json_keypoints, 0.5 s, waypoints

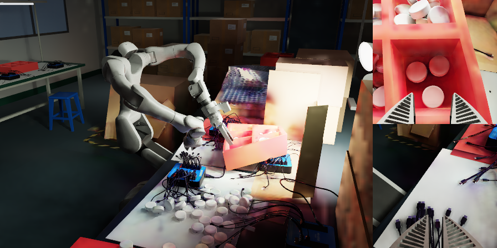R 380 -23 57, -34 64 -68, 89 46 0, 18. L 623 -49 151, 56 2 -83, 15 -99 8, 56. Camera 952 -1672 845, -32 88 -34, 94 34 0
{"right": {"points": [420.7, -99.9, 139.3, 362.8, -31.5, 57.4, 396.7, -13.7, 57.2]}, "left": {"points": [555.6, -50.8, 250.1, 628.5, -86.4, 153.8, 617.1, -11.1, 147.6]}}

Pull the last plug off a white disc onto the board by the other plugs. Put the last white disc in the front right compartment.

{"right": {"points": [434.9, -121.2, 174.9, 377.5, -51.9, 93.1, 412.3, -34.1, 93.2]}, "left": {"points": [540.2, -48.2, 297.4, 614.2, -84.2, 201.7, 602.2, -7.4, 195.4]}}
